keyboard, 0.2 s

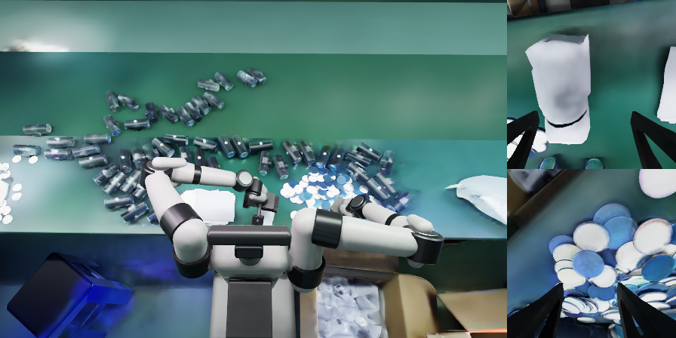R 367 1168 392, 17 98 11, -78 7 63, 51. L 26 1143 414, 0 100 1, -99 0 16, 89. Camera 1233, 0 89 46, 100 0 0

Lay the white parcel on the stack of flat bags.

R> f2 L> d7 f1 s1 e1
